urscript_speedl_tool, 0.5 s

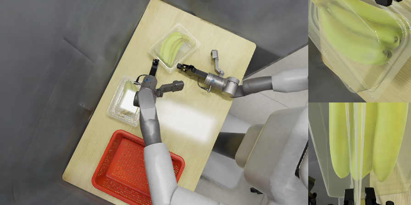R 124 1038 296, -91 11 41, 10 99 -4, 12. L 19 972 299, 19 61 77, -15 79 -59, 0. Camera 1104, 1 99 12, 100 -1 0

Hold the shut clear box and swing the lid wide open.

speedl(in_tool([0.003, 0.010, -0.105, 0.00, -0.62, -0.06]), a=5) # right
rq_move(255) # right
speedl(in_tool([0.000, 0.000, 0.000, 0.00, 0.00, 0.00]), a=5) # left
rq_move(255) # left
